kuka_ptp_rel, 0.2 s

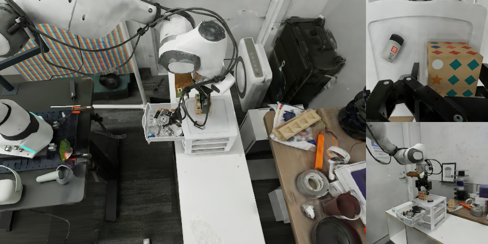R joints 19 33 -20 -91 12 122 -4, 694 35 511, 1 1 -100, 0 100 1, 80. Camera 593 -421 1263, 3 45 -89, 100 -6 0

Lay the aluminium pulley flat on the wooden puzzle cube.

PTP_REL {A1 -0.04, A2 0.09, A3 0.04, A4 0.20, A5 -0.08, A6 -0.17, A7 0.19}
GRIP(79.6)
